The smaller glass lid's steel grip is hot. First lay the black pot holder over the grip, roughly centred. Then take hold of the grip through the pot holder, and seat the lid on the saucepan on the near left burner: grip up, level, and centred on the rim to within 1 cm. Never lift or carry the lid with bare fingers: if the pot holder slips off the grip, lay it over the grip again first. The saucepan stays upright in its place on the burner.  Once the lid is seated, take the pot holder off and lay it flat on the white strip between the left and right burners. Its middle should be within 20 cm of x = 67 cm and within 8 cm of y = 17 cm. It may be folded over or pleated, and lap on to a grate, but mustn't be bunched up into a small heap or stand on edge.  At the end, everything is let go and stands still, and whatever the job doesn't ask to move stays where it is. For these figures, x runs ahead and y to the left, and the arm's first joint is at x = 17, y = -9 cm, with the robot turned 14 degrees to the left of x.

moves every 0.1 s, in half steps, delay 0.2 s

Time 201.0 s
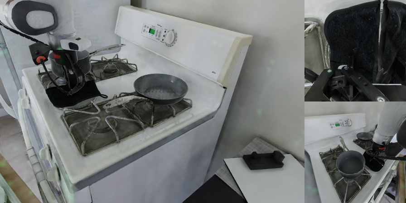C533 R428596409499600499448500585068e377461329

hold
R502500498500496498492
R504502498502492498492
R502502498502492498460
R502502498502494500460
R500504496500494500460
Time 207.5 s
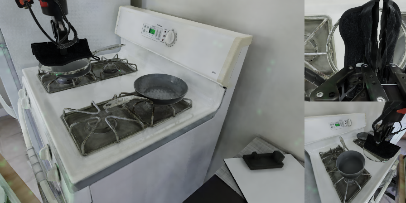C533 R424555413498600502443497582022e359466315

R494498572494506496490e563474546
R495510578494508498490e579470553
R495512588496508500490
R499510586498508500490
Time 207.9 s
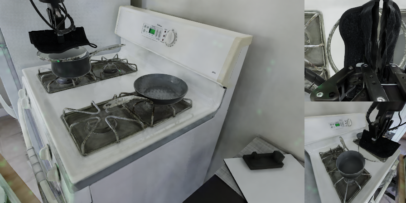C533 R420551422500600501442499582022e361465318

R496508596500506502490
R496506598500506502490
R496504594502506500490
R495500588504506502490
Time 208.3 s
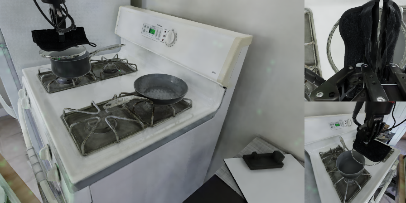C533 R417553434500600498443502582022e370462326

R495494580504506502490
R496492572506506502490
R498488564506506500490
R501486556506506500490
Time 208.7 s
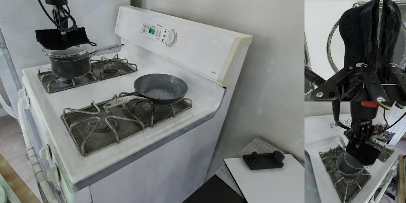C533 R415555442500600497443502582022e377461331

R503486548506506498490
R505486544506506498490
R504486540506506498490
R504486540506506498490
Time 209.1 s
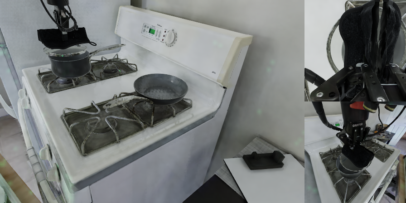C533 R414556446499600497443502582022e379462335

R504486540506506498490
R504484536506506498490
R506484532506508498490
R506482530506508498490
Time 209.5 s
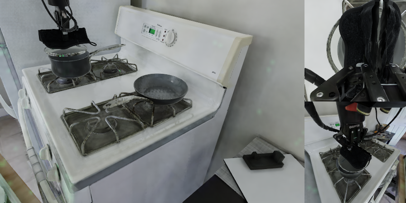C533 R413557448499600497442502582022e380463337

R506482528506508498490
R506480526506508498490
R506480526506508498490
R503484522506506498490
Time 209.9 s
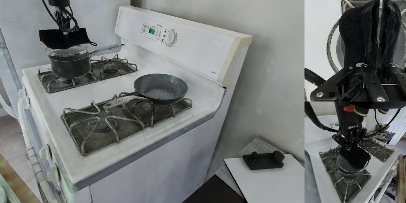C533 R414557449499600497443502582022e380463338

R503488516504504498490
R502496508
R502500504
hold
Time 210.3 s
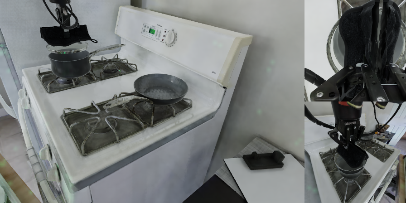C533 R414554452500600499445500583022e380463339

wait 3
R500506500502500502490
R498512500504500502490
R498514500
R496520498504500504490
R492522496504498504490
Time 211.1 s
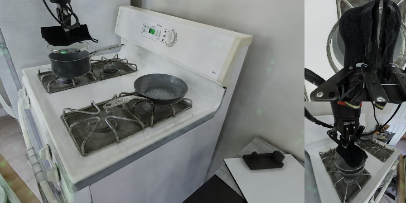C533 R415555452500600500445500584022e380463339

R492520496504498504490
R492522494
R490522495
R490524495
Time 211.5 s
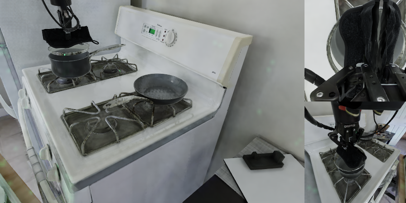C533 R415557453500600502446499584022e379463339

R490524495
R494524496
R496526496
R498524496
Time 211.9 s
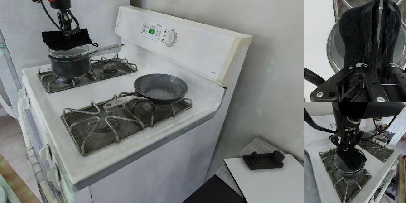C533 R414559452500600502446498584021e379463339

R500524496
R500522498
R500522498
R500520498502494502490
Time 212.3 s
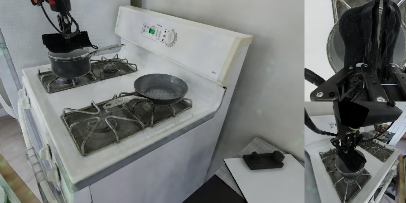C533 R414562452499600502447498585021e379464339

R500520498502494502490
R500520498502494502490
R500524498502492500490
R500500500500500500490
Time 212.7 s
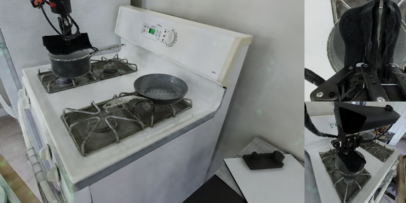C533 R414563452499600502448497585021e379464340

hold
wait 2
R500498500500500500524
R500498500500500500524
R500496498498498500540
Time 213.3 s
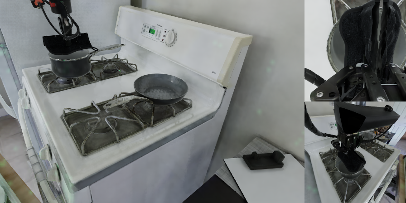C533 R414563453499600503448497585021e379464340

R500496496498498498535
R512498501494496498525
R526500506492494498516
R543502515492494498506
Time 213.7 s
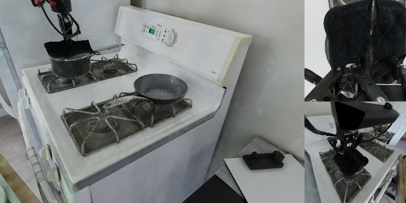C533 R414562454499600504448496585058e378465341

R549506523494492498500
R547508523494492498500
R531508516494492500500
R523510515494492500500
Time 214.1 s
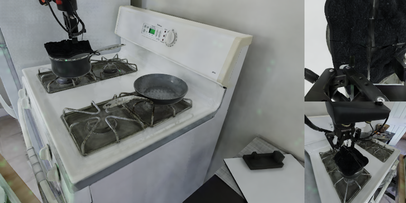C533 R421561457500600502448498585065e378467346

R519510513496494500500
R517508513496494500500
R517508509498494502500
R510510507498494502492
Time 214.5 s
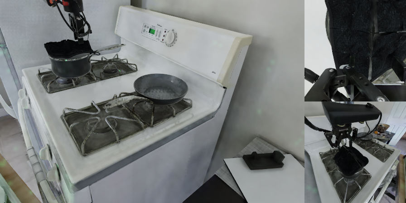C533 R424563459501600501447500585065e377470350

R506512504498494502492
R504514502498494502494
R502514502498494502500
R502508502500494502460
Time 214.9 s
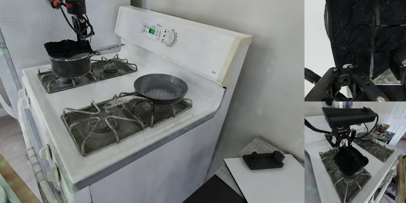C533 R426565460501600500448500585057e377472353

R500502502500492502460
R500498504500492502460
R500496504500494502460
R500500500500494502467
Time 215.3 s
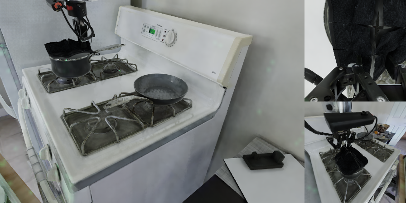C533 R426566461501600500447501585034e377472353

R498502498500494504477
R494502498500494504487
R494502496500496504495
R492504496
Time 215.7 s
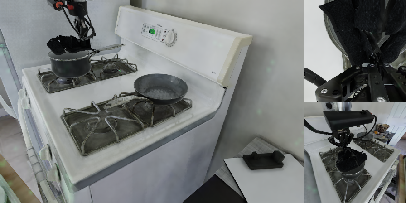C533 R427566461501600500446501584003e377472354

R492502494
R492502494
R492502494
R492502494
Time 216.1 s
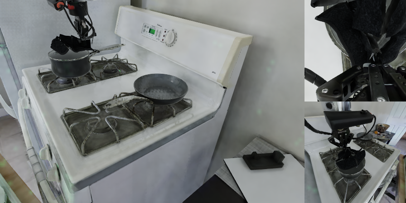C533 R427566461501600500445500583003e377472354

R492502494
R492502494
R492502494
R492502494
R492502494
R492502494
R492502494
R492502494
R492502494
R494502494
R494490494
R494480494
R496462496
R496444496
R502420498
R508402498
R518382495
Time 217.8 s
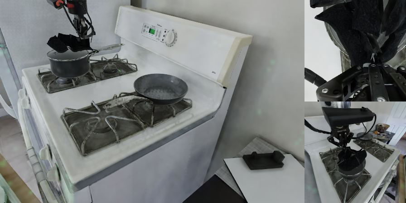C533 R426563462499600500444499583002e378472353

R526370494
R557378483500502494498
R585390473498502492498
R606428462498502492498
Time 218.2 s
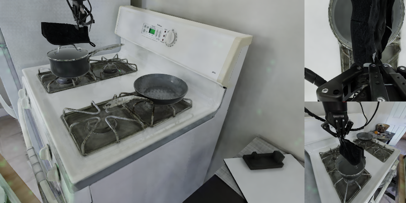C533 R427548462497600501443498582002e381470352

R616458457498500494498
R614480455498498494498
R612490455498496494498
R607494454498496492498
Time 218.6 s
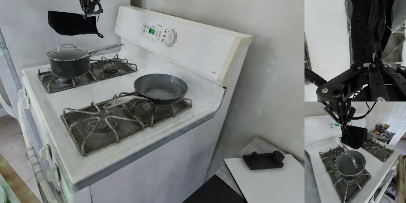C533 R440541458497600501443498582002e386468351

R605496454498496492498
R603496454500496492498
R600496458500498492498
R590496463500498492498e512502505
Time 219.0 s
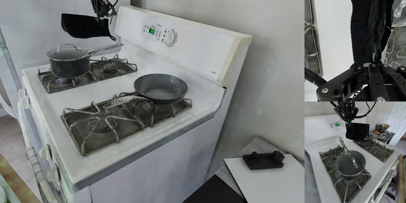C533 R453542453497600500441498581002e389468352

R574494472502498492498
R565494476502498492498
R557494483502500492498
R553494487502500492498
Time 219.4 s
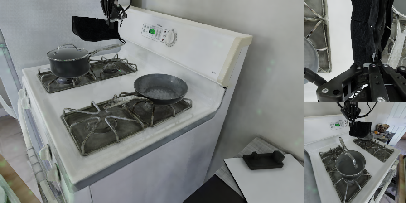C533 R463543448497600499440499580002e392468352

R549494489502500492498
R546494491502500492498
R544496491502500492498
R544496493502502492498
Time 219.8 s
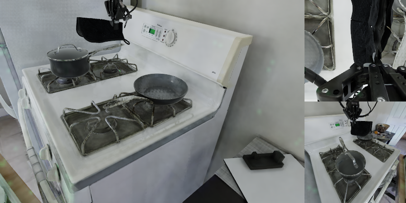C533 R467543446497600499439499579002e393468352

R544496493502502492498
R540496496502502492498
R534496498502502492498
R528496502502502492498
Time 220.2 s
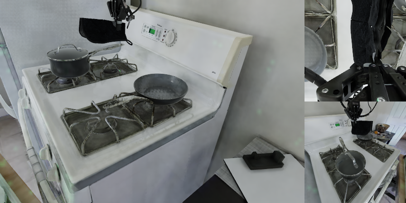C533 R469543444497600499439499579002e394468353

R524496503502502492498
R524496503502502492498
R524494503502502492498
R522494501502502494498
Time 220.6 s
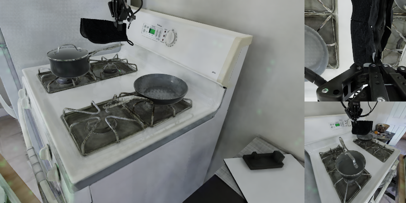C533 R470543445497600499439499579002e394468353

R518494499
R512496497
R506496500
hold
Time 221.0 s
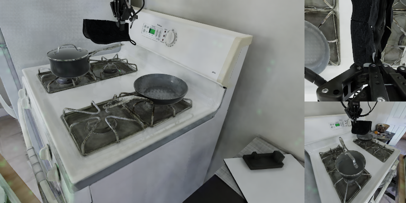C533 R473543445499600500440500580002e394469353

hold
hold
hold
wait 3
R500528500
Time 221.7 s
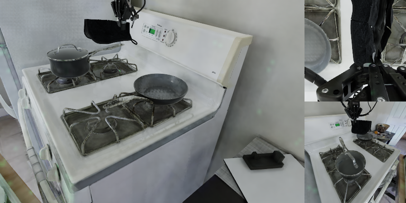C533 R473543445500600500440500580002e394469354

R500558500
R504586500
R506606500
R506614502
R506592502
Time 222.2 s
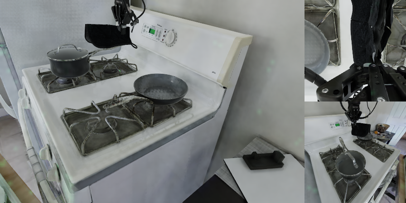C533 R473551445500600500440500580002e393471356

R506590502
R504590504
R502598504
R500582504e498524528
